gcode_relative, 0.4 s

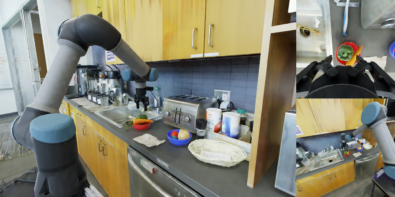R 578 334 130, 0 0 -100, 0 -100 0, 85. Camera -55 -538 416, 61 77 -19, 78 -63 -2

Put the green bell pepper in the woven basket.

G91 G1 X-1.5 Y-1.6 Z-19.7 A-0.1 B0.0 C7.3 S85.0
